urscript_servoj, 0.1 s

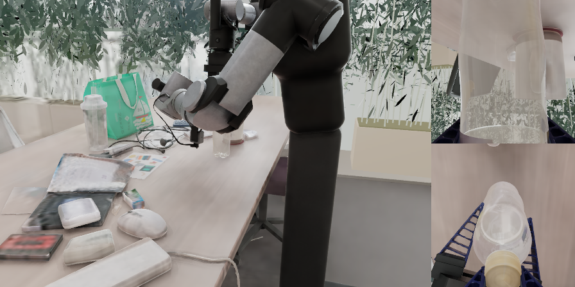R joints -76 -69 56 -131 -91 88 81, 267 -146 221, 0 1 -100, -100 0 0, 29. L joints -42 18 -39 -81 89 68 -18, 265 -153 125, -29 -80 -53, 94 -34 -1, 62. Camera -87 1016 450, 29 -90 -31, -95 -31 0
servoj([-1.3185, -1.2052, 0.9797, -2.2887, -1.5913, 1.5390, 1.4096]) # right
rq_move(185) # right
servoj([-0.7286, 0.3126, -0.6863, -1.4209, 1.5575, 1.1913, -0.3128]) # left
rq_move(102) # left

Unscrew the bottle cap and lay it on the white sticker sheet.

servoj([-1.3228, -1.1970, 0.9821, -2.2715, -1.6023, 1.5447, 1.2014]) # right
rq_move(255) # right
rq_move(203) # left
